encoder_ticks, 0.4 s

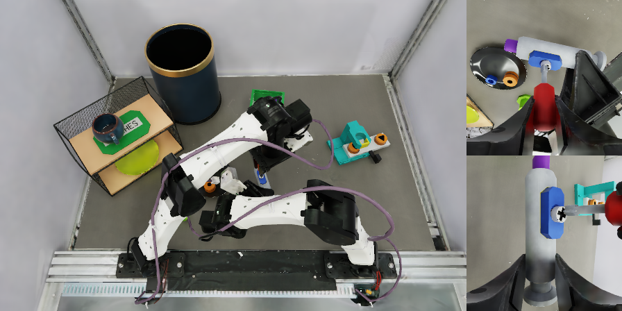R joints 79 119 84 -78 63 57, 189 -36 108, 84 -33 -44, 15 -63 76, 32. L joints -57 125 135 -92 -2 4, 233 -23 192, 9 -9 -99, -87 -49 -4, 22. Camera -157 31 965, 48 3 -87, 1 -100 -3
2950,3396,3009,1158,2769,2697,32,1400,3475,3584,997,2026,2095,22

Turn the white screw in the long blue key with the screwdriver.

2950,3396,3006,1156,2773,2699,0,1377,3430,3524,1022,2014,2311,0
